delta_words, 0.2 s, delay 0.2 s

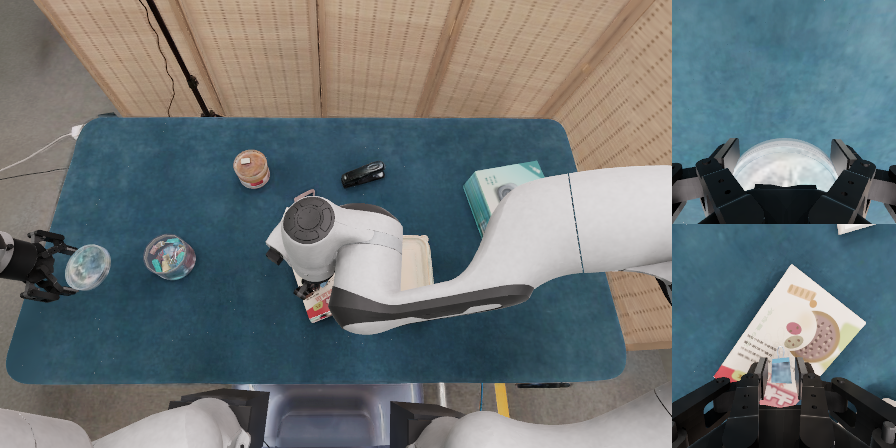R -27 767 181, 1 100 -1, 56 0 83, 25. L -571 783 199, 25 97 6, -20 0 98, 79. Camera 855, 1 93 37, 100 -1 0

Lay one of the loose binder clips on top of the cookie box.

R right 2 down 18 away 3 ccw 4 tipleft 1 close 24 L right 0 close 8
